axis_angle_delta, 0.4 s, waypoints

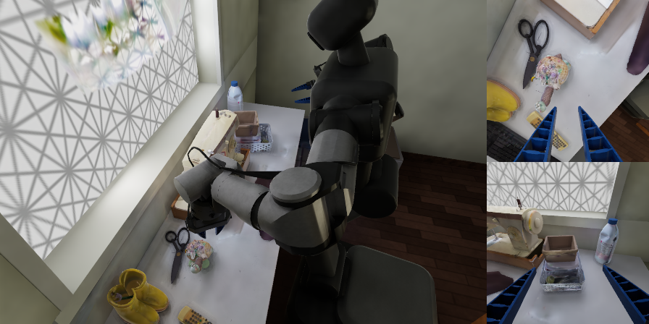R 240 -407 263, 88 39 -27, 41 -91 1, 101. L 269 386 186, 12 -12 -99, -71 -71 0, 31. Camera -15 796 901, 30 -69 -66, -92 -40 0

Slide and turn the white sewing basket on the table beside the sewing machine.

right position: 3.5 4.4 -7.4; rotation: 0.17 0.98 0.06 27.3
left position: 0.0 0.0 0.0; gripper: 3.1
